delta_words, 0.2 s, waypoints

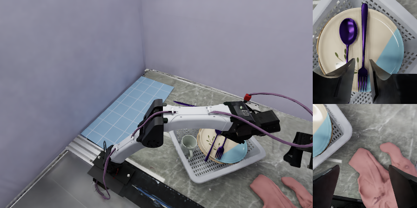R 470 470 185, 21 76 62, 95 -1 -31, 86. L 306 538 329, 35 73 58, 84 2 -53, 25. Camera 703, -1 73 68, 100 1 0

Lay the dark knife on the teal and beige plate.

R up 1 ccw 1 open 1 L right 1 up 1 near 1 tipaway 0 open 1
